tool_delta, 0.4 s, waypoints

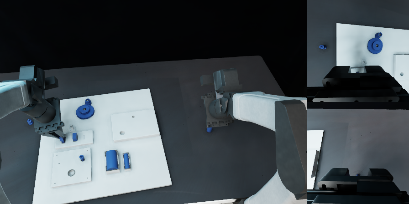R 188 671 477, -7 83 56, 99 1 12, 13. L -288 669 433, 7 94 32, 97 -14 19, 7. Camera 707, 0 76 65, 100 0 0

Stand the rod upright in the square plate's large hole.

R500500500500500499487 L504495502507506502493
